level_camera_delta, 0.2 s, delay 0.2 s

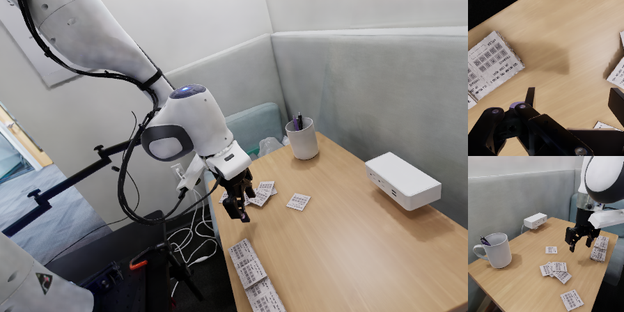R -129 434 470, 1 100 4, 27 -4 96, 77. Camera 503, -19 49 85, 93 37 0

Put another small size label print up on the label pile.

R519538587499550501499
